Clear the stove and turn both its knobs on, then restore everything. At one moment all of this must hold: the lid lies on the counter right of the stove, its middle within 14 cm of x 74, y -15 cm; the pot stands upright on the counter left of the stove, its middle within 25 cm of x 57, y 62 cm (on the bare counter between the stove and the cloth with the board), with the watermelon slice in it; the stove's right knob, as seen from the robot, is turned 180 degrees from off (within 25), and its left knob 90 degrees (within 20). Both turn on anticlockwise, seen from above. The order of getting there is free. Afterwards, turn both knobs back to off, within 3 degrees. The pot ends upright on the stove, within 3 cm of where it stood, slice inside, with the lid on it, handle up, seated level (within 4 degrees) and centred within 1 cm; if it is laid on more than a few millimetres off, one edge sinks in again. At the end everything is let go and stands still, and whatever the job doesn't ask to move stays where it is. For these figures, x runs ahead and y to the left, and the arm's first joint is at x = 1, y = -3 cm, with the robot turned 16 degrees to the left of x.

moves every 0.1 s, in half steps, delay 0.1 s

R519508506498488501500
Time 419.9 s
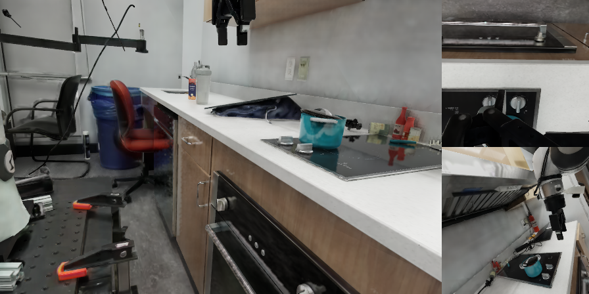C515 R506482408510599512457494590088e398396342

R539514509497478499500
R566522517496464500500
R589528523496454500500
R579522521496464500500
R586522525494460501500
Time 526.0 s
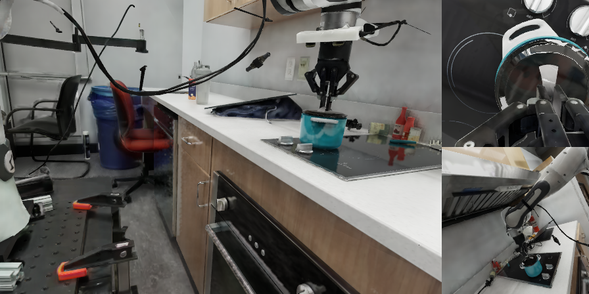C515 R571513427501600500425501566011e467427367

R496498497
R496498497
hold
R496500497
R496502497
R495506496
R495508496
R495512496
R498514496
R498512496
R501510497
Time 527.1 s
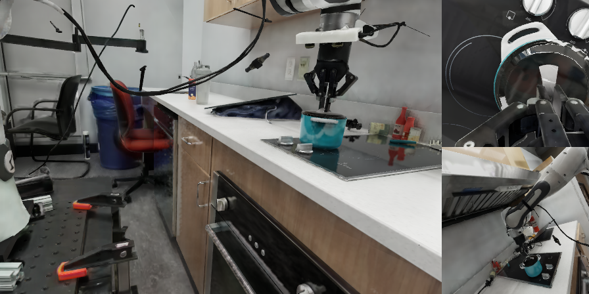C515 R570514426500600500425500566011e467427367

R501510497
R501510497
R501510497
R501510497
R499510498
R502506499
R501506502
R501504502
hold
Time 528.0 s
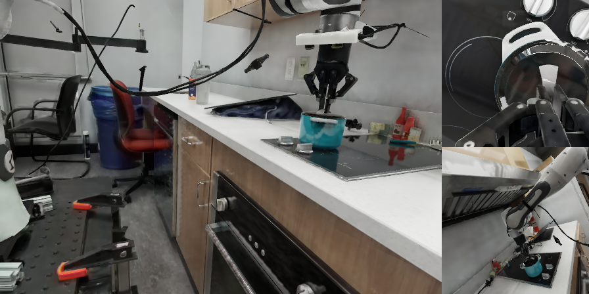C515 R570515426500600500425501566011e467427367

hold
hold
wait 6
R500500500
R497496499
R497496499501500502517
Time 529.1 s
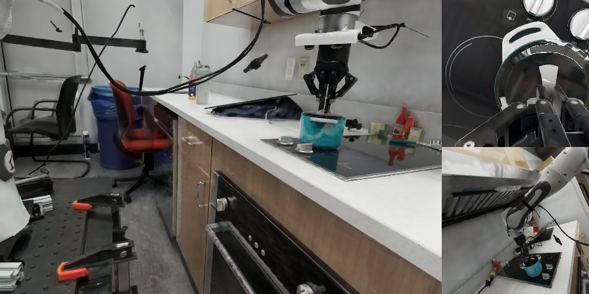C515 R570515426501600500425501566011e467426367

R497496499501500502517
R497496499501500502517
R497496499501498502508
R497494499
R497494499
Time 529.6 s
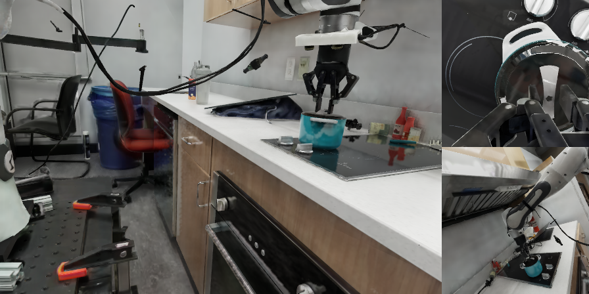C515 R570515426501600500424501565029e467426367

R497494499
R497494499
R497494499
R498494501
R498494501
R498478501500502500516
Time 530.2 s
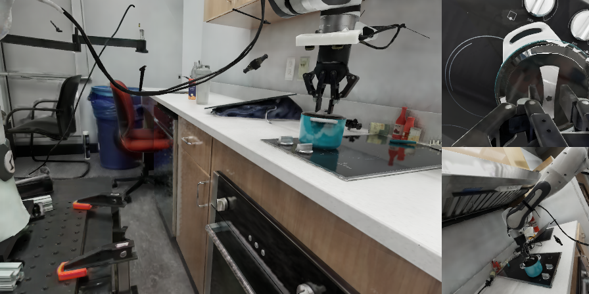C515 R570515426501600500424500565029e467426367

R498464501498502501516
R500436500498502501540
R501414502498502501532
R503410505500500500540
R502418508500500500531
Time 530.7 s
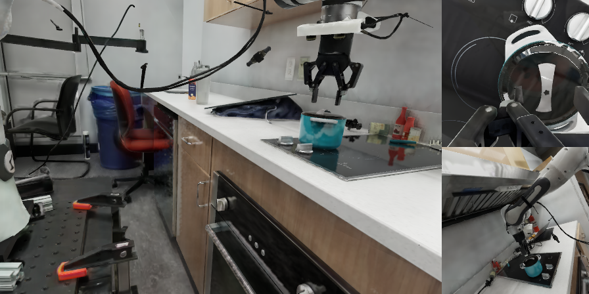C515 R570507425500600500424501566065e466425366

R502446508500500500523
R502472508501500502514
R504488507501500502505
R504496507
R506496506
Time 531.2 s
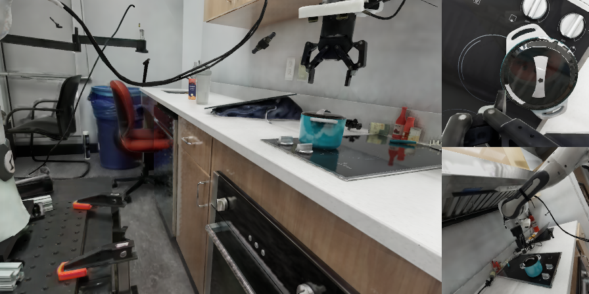C515 R569500425501600500424500565088e464423366

R506496506
R506496508
R506498508
R506502508
R506504506
R503504505
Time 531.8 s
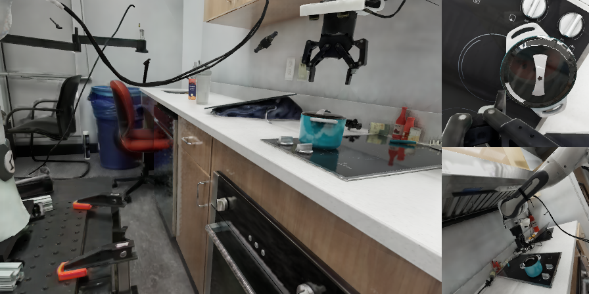C515 R570500426500600501424500565088e465424367

hold
hold
hold
R498498496
R498498496
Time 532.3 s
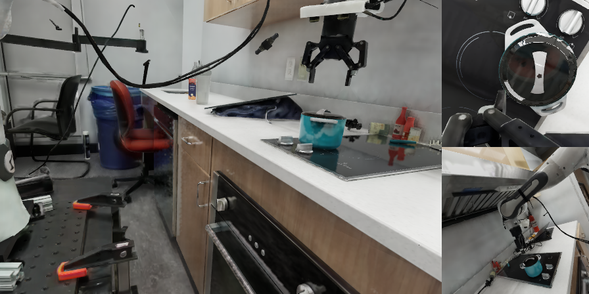C515 R570500427500600501424499565088e466425367

R498498496
R498498496
R498498496
R498498496
hold
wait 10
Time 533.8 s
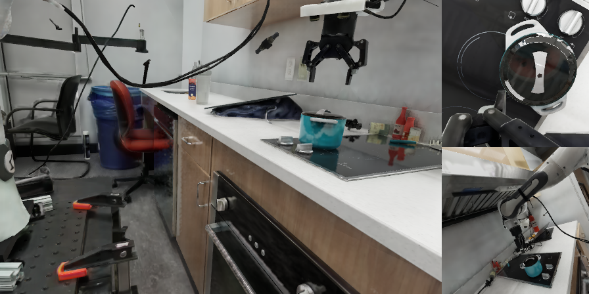C515 R570499426500600501424500565088e465425367

done
